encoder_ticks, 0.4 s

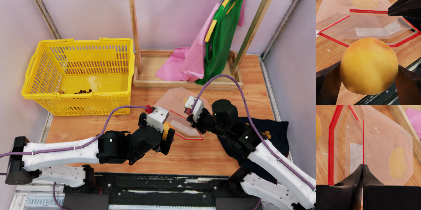R joints 41 49 45 -24 -11 -22, 212 -96 223, 53 71 -47, 85 -47 24, 1. L joints -79 67 56 -25 -36 -30, 150 0 228, 70 -53 -49, -55 -83 11, 80. Camera -167 0 971, 51 3 -86, 3 -100 -1
2513,2610,2562,1774,1926,1796,1,1153,2806,2686,1760,1644,1711,80

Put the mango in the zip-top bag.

2513,2610,2562,1774,1926,1796,0,1118,2811,2685,1802,1597,1678,64
